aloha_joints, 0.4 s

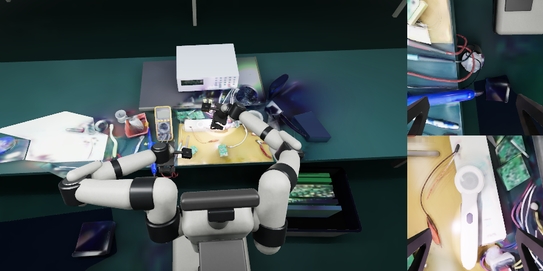R joints -45 27 -48 -86 3 41 -52, 555 -39 109, 19 42 -89, 97 -22 10, 89. L joints -54 72 -74 -141 -7 58 -57, 314 184 139, 3 0 -100, -100 -1 -3, 89. Camera -154 45 1169, 50 -2 -86, -5 -100 0
[-0.944, 1.259, -1.287, -2.457, -0.123, 1.017, -0.990, 0.99, -0.787, 0.468, -0.836, -1.497, 0.046, 0.709, -0.899, 0.99]

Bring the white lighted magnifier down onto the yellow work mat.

[-0.944, 1.254, -1.290, -2.461, -0.123, 1.026, -0.988, 0.99, -0.776, 0.455, -0.840, -1.481, 0.041, 0.700, -0.884, 0.55]
